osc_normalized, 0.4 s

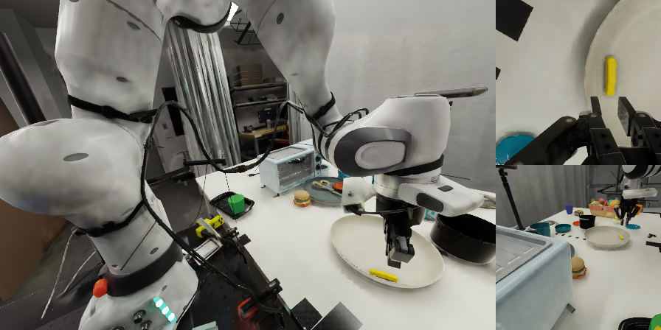R 472 -216 90, -1 -3 -100, 86 52 -2, 23. Camera 100 -331 457, 39 86 -32, 87 -46 -16

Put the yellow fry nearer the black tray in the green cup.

[-0.001, 0.011, 0.002, -0.001, -0.003, 0.005, 0.46]
